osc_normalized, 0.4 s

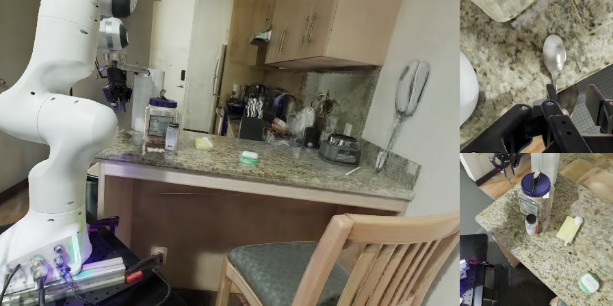R 376 435 105, 4 -20 -98, -97 -26 2, 32. Camera -219 -652 319, 75 60 -27, 65 -74 16

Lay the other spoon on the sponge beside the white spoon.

[-0.029, 0.041, -0.100, -0.007, -0.012, 0.032, 0.27]
